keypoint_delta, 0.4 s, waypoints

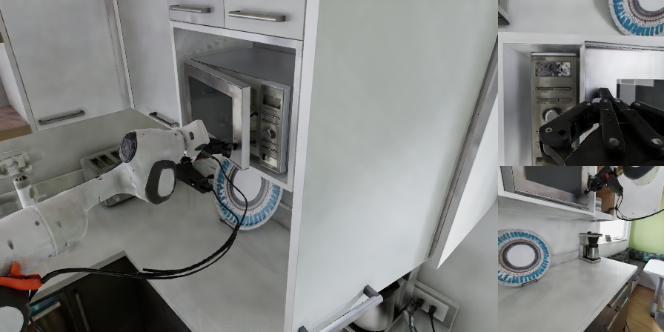R -47 454 956, 66 32 68, -71 0 70, 0. Camera 1058, 0 48 88, 100 0 0

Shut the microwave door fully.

R531497534508497494510497495
